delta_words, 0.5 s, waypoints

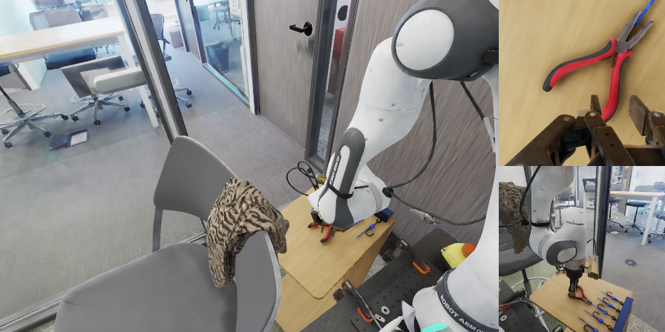R 211 774 485, -4 100 -2, 90 2 -44, 34. Camera 840, -6 67 74, 100 9 0

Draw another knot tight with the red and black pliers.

R right 7 down 21 away 7 ccw 2 close 1
